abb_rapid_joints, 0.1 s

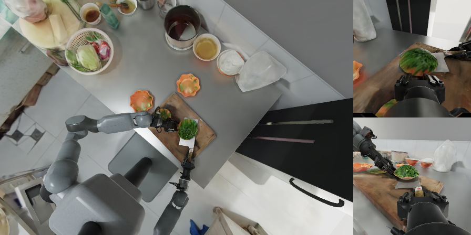R joints 83 -72 -148 104 4 10 -20, 410 -174 42, 86 43 -27, 47 -87 14, 26. L joints 36 -54 21 -92 -24 28 23, 484 -15 40, 38 -69 -61, -88 -48 -1, 37. Camera 472 6 1230, 4 3 -100, 64 -77 0
T_ROB_R: MoveAbsJ [83.3,-71.6,-147.8,103.7,3.5,10.2,-19.5], vmax, fine, tool0;
T_ROB_R: g_MoveTo 26.4;
T_ROB_L: MoveAbsJ [36.0,-53.7,21.3,-91.8,-23.9,28.4,23.3], vmax, fine, tool0;
T_ROB_L: g_MoveTo 36.9;

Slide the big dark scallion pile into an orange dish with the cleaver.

T_ROB_R: MoveAbsJ [83.1,-71.7,-147.9,104.0,3.5,10.0,-19.6], vmax, fine, tool0;
T_ROB_R: g_MoveTo 0.0;
T_ROB_L: MoveAbsJ [36.0,-52.4,21.1,-93.4,-24.6,28.9,23.2], vmax, fine, tool0;
T_ROB_L: g_MoveTo 38.1;
